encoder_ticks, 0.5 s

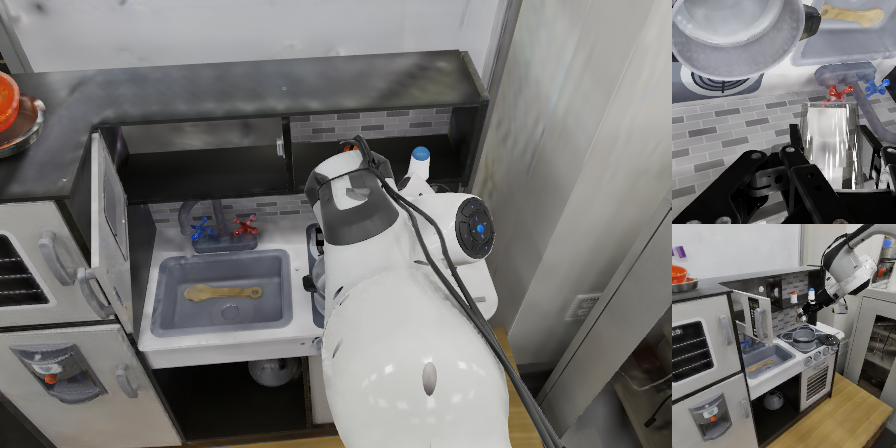R joints -17 19 5 -110 66 149 -71, 725 -101 180, 63 36 -68, -18 93 33, 43. Camera 142 0 858, 66 -13 -74, -18 -98 0
1850,2264,2106,800,2801,3743,1245,43

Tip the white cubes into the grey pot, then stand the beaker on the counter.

1812,2374,2136,863,2940,3735,1168,3
